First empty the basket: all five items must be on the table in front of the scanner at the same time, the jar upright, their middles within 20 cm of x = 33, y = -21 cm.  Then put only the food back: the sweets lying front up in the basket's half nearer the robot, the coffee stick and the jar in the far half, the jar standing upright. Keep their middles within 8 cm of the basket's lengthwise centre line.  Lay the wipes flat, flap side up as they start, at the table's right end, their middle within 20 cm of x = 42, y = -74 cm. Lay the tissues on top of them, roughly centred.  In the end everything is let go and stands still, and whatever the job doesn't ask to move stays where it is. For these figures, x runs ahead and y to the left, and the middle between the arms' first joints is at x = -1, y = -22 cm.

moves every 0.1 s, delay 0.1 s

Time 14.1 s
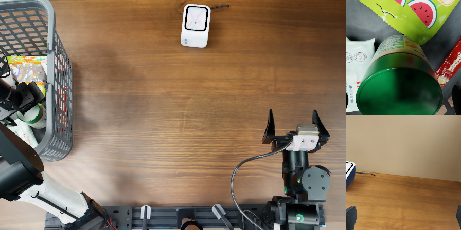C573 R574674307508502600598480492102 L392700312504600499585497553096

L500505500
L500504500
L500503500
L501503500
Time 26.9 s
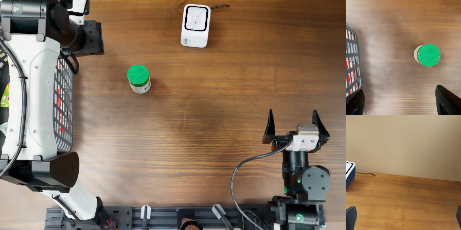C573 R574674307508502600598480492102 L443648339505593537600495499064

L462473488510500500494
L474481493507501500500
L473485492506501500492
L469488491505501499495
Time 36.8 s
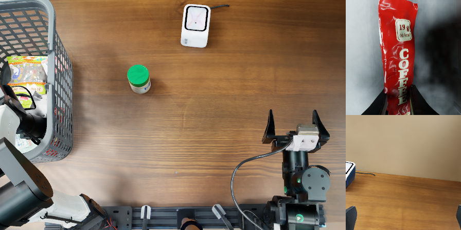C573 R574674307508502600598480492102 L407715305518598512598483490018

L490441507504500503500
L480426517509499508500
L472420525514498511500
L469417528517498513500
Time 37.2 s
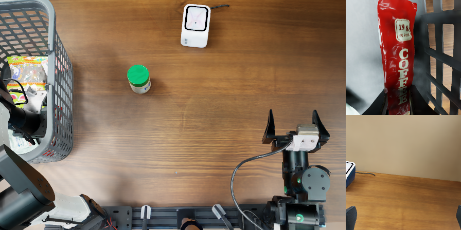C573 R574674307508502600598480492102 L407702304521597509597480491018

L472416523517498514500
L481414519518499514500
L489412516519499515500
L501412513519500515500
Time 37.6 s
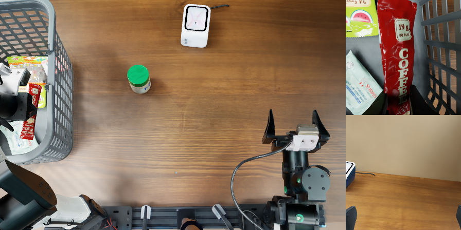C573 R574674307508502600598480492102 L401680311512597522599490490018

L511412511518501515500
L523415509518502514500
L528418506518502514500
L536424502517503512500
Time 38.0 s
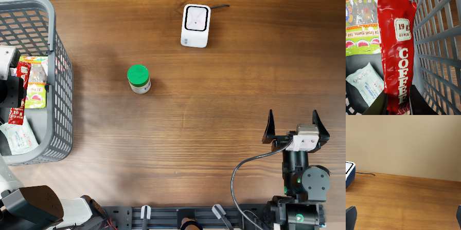C573 R574674307508502600598480492102 L406657315504593536599502485018

L542428500516503511500
L542444498513503508500
L539457497511502506500
L536466495509501505500
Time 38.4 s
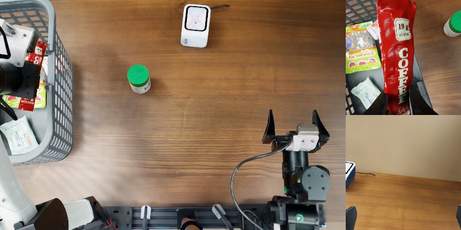C573 R574674307508502600598480492102 L424640317502589546596511475018

L522472495508499504500
L522479493506499503500
L527485491505500502500
L536489491504502500500
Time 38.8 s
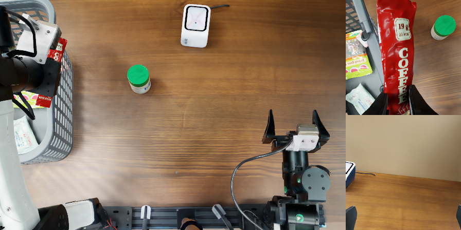C573 R574674307508502600598480492102 L434638318504589546595512470018

L523490491504500500500
L518500492501499500500
L519509492499500500500
L524515493498502500500
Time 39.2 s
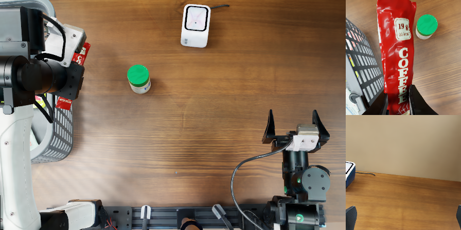C573 R574674307508502600598480492102 L444641317508590543593509464018

L516507494
L511509494500500500500
L510514494500501500500
L513521493498502500500
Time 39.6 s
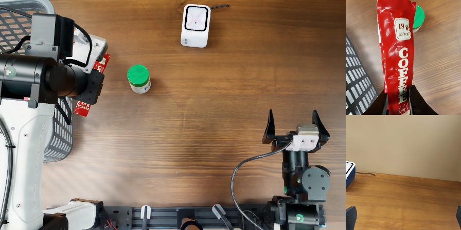C573 R574674307508502600598480492102 L452652317511593534591504459018

L510513494
L509513494500501499500
L510517494499501499500
L512524492497502498500
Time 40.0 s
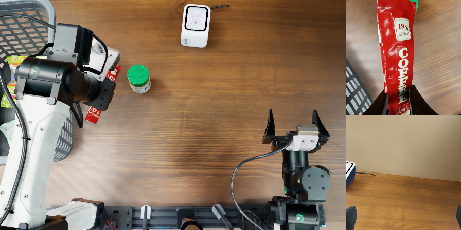C573 R574674307508502600598480492102 L456662316512595528590501457018

L510514494
L509514495500502498500
L510519496500502498500
L511526494498503498500
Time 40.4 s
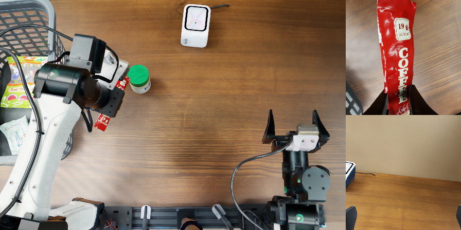C573 R574674307508502600598480492102 L459673314514597521589497454018

L508516496
L508517498499502498500
L509523500499502498500
L510532498496502499500
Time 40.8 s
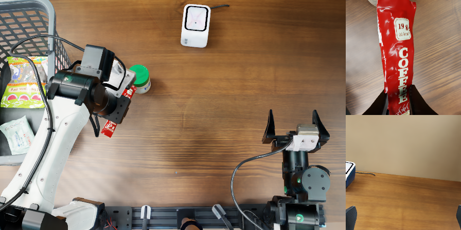C573 R574674307508502600598480492102 L462683312517597516587493452018

L508523498497502499500
L508523499498502499500
L508525502499502498500
L509533500497502499500
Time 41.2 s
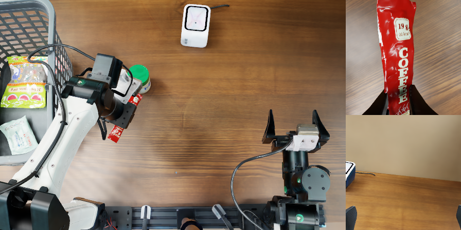C573 R574674307508502600598480492102 L464696311518598510586489450017

L506523499497502499500
L506522499498502499500
L506522502500502499500
L506525501499502499500
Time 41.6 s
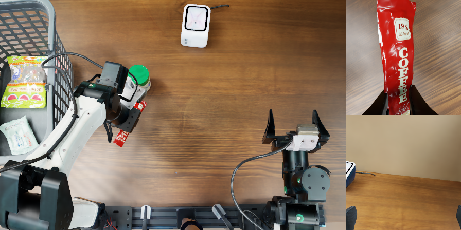C573 R574674307508502600598480492102 L466706310519598505585486450017

L504516500
L503510502
L503508504
L503510503
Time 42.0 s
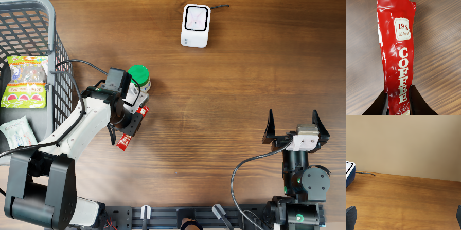C573 R574674307508502600598480492102 L466714309520598503585484450017

L503509502501501500500
L503506503
L502504505
L502503505
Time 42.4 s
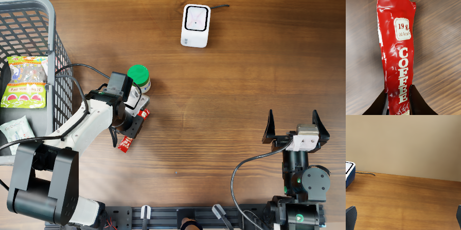C573 R574674307508502600598480492102 L467718308520598502585483450017

L502503505
L502503505
L502501505
L502498505
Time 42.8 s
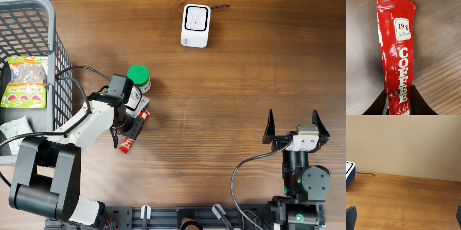C573 R574674307508502600598480492102 L467721308520598502585483450017

L502496505
L501496505
L502496505
L501496505
L501496505
L500496505
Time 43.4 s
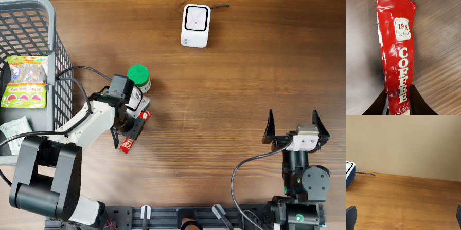C573 R574674307508502600598480492102 L467721308521598502585483449017

L500496505
L500496505
L500496505
L500496505
L500496505
L500497504
L500498502
L500498501
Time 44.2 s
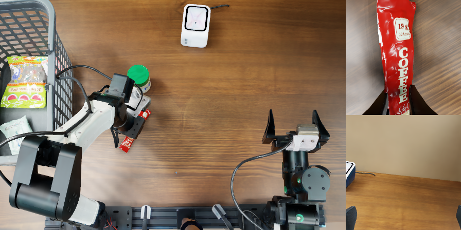C573 R574674307508502600598480492102 L467721309520598503585484449017

L500498501
L500498501
hold
hold
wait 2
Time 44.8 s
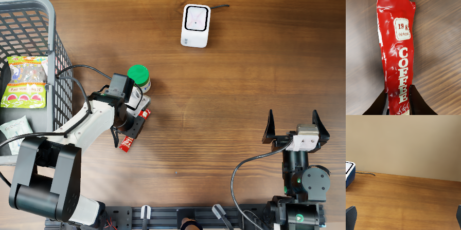C573 R574674307508502600598480492102 L467720309520598504585484449017

hold
L500500500499500500524
L500500500499500500524
L500501500499500500512
L500502497
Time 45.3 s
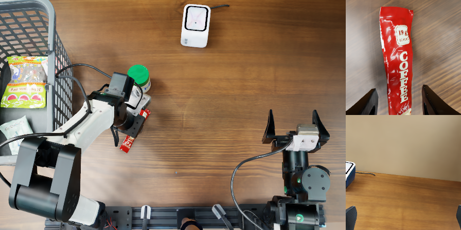C573 R574674307508502600598480492102 L467720310521598505584485449040

L499503497
L499502497
L500491498
L500479498
L500460505502498499500
L500445511505496498500
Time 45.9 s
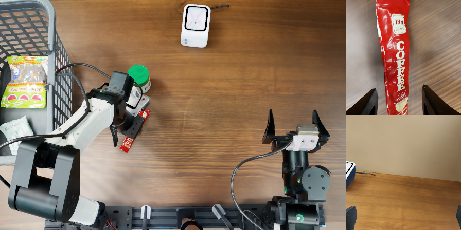C573 R574674307508502600598480492102 L467717308519598500585483449040

L497436518508488496500
L493435521509481495500
L488438521508476493508
L486440520508474493508
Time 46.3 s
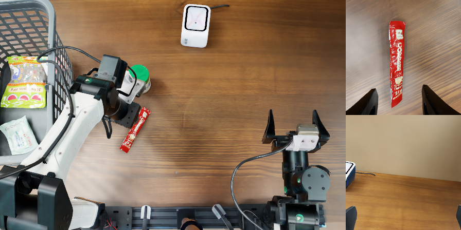C573 R574674307508502600598480492102 L465696313521597509588485456042

L486442518507473492508
L486442516507473491505
L484442516508472491506
L483443515508472491500
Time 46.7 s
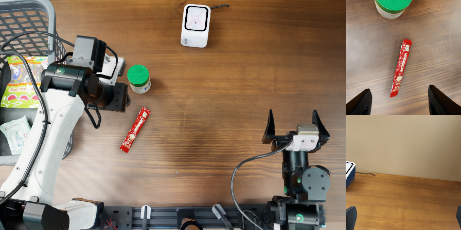C573 R574674307508502600598480492102 L460676317523595522596482478053

L482445514507473491506
L480447513507473491505
L478450513507473491506
L476454512507473491500
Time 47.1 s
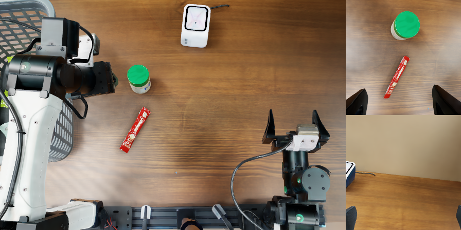C573 R574674307508502600598480492102 L453658320522590537597476501060

L473460512506473491506
L471466513504473491500
L467474514503472490506
L464480515502472490500
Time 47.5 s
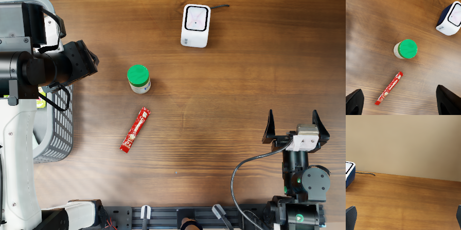C573 R574674307508502600598480492102 L444642322517584551592467523068

L461488514501472490506
L459491515501473491500
L457500516499474490505
L455506517499474490500
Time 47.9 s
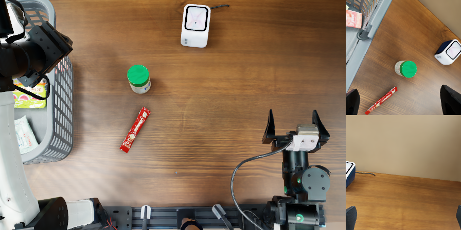C573 R574674307508502600598480492102 L432636325509581559579459545075

L469509513498481492500
L471512514498482491500
L467514516499481491500
L469514515499483492500
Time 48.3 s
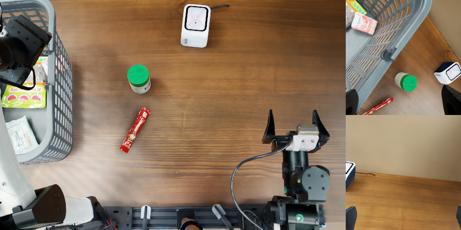C573 R574674307508502600598480492102 L422638327502581559565454560077

L471521515497483491500
L471526517497482490500
L473526515497483491500
L474535514495483489500
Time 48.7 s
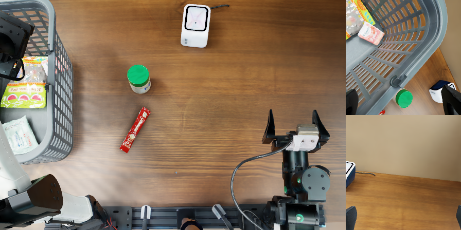C573 R574674307508502600598480492102 L413641331498581559551450570077

L474541514494482488500
L475541513494483489500
L477546513493483488500
L478548513494482488500
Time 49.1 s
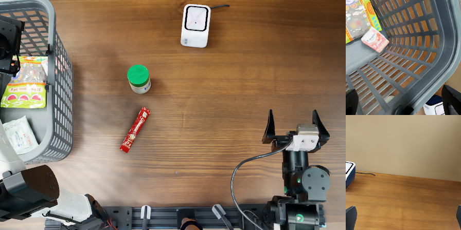C573 R574674307508502600598480492102 L406650335495582557536449578077

L478548512494482488500
L481552512492482488500
L484553513493482488500
L485554514493482488500
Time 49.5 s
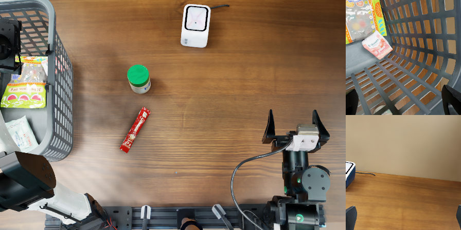C573 R574674307508502600598480492102 L401660340495584554519448583077

L488556513492481488500
L490557514492481489500
L493558514492481489500
L496546508493486492500
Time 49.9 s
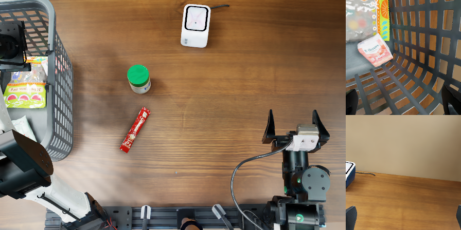C573 R574674307508502600598480492102 L399673345495586550501450586077

L499546507493487493500
L501545509494488494500
L503548510494488494500
L503543504493491494500
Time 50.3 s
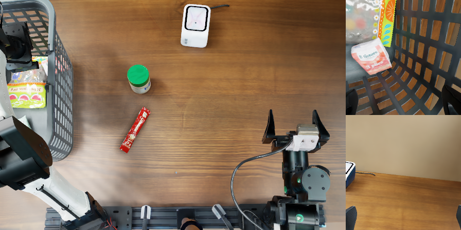C573 R574674307508502600598480492102 L399682349494587548489451587077

L502539500494492495500
L501535500495494497500
L502535499495495497500
L503535498494495497500
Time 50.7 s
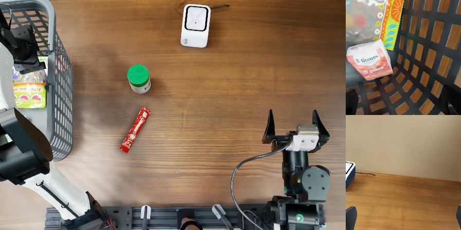C573 R574674307508502600598480492102 L399689351494588547482453586077

L502533497494496497500
L502531497494496498500
L501531496495497498500
L501531496495498498500
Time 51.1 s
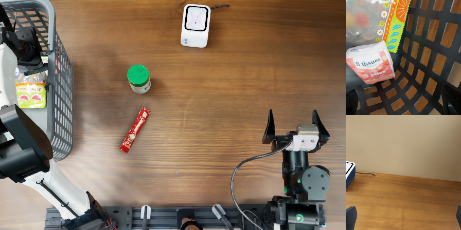C573 R574674307508502600598480492102 L400692352494588546480454586077

L502531495494498498500
L502528495495498498500
L501525495495498498500
L502523495495498498500
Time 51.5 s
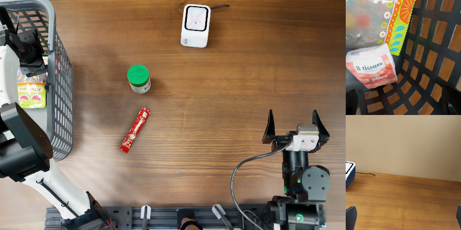C573 R574674307508502600598480492102 L400695352494589546479454586077

L501521495495498499500
L501521495495498499500
L501521495495498499500
L501518496496499499500
